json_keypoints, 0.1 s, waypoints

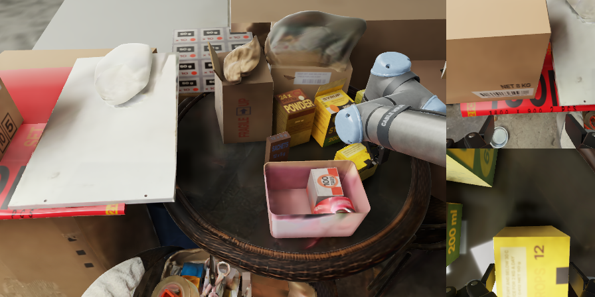R 701 -347 63, 0 0 -100, -85 -53 0, 87. L 371 546 452, 49 4 -87, 2 -100 -3, 88. Camera -4 7 848, 69 2 -73, 1 -100 -2
{"right": {"points": [700.7, -347.5, 182.9, 746.9, -319.0, 63.1, 655.5, -375.4, 62.6]}, "left": {"points": [312.4, 541.4, 556.7, 371.8, 492.1, 450.2, 369.9, 599.5, 453.7]}}

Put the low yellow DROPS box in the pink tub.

{"right": {"points": [700.4, -347.4, 180.4, 729.4, -329.3, 60.5, 672.3, -364.8, 60.2]}, "left": {"points": [312.4, 541.4, 556.7, 371.8, 492.1, 450.2, 369.9, 599.6, 453.7]}}
